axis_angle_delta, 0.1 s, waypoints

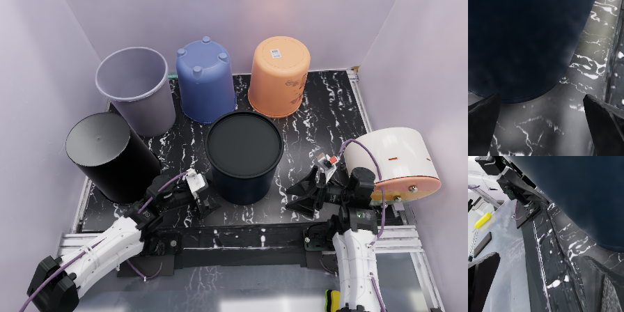R 102 -149 171, 26 96 -6, 73 -23 -64, 86. L 142 92 101, 34 -89 -29, -93 -37 4, 87. Camera -160 20 937, 47 0 -88, -2 -100 -1

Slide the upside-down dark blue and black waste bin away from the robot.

right position: 0.2 -0.4 -0.2; rotation: -0.02 0.90 -0.43 18.3; gripper: 8.6
left position: 4.1 -0.9 -0.1; rotation: -0.08 -0.21 0.97 9.0; gripper: 8.6
